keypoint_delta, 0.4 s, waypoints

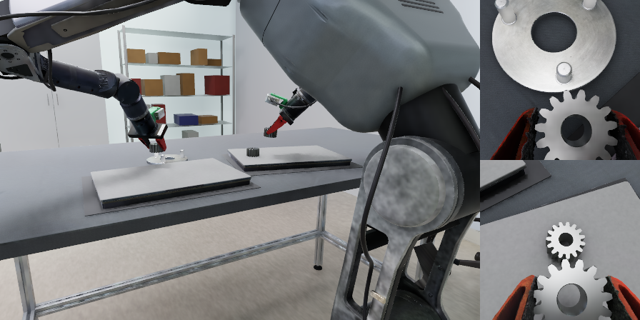R 102 142 1019, -70 70 16, 16 -7 98, 42. L -257 188 956, 16 77 62, 97 0 -25, 42. Camera 254, 0 23 97, 100 0 0

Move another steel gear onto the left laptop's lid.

R380543408521510471499517445 L500500500486500504514500496
